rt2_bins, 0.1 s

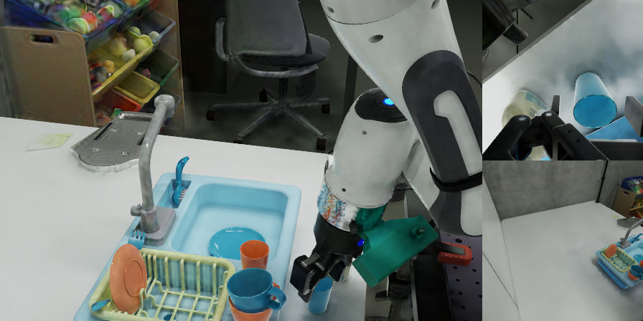R 332 -89 49, 16 -13 -98, 61 79 0, 67. Camera 322 537 640, 18 -84 -51, -98 -21 0

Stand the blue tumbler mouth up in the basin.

0 128 128 128 128 128 128 69
